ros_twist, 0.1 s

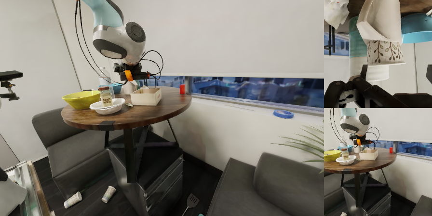R 605 46 154, 44 80 -41, -87 49 3, 87. Camera 152 -548 190, 75 56 -36, 58 -81 -5

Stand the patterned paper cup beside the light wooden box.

twist: {linear: {x: 0.014, y: 0.021, z: -0.013}, angular: {x: 0.02, y: -0.01, z: -0.02}}
gripper: {position: 0.088}
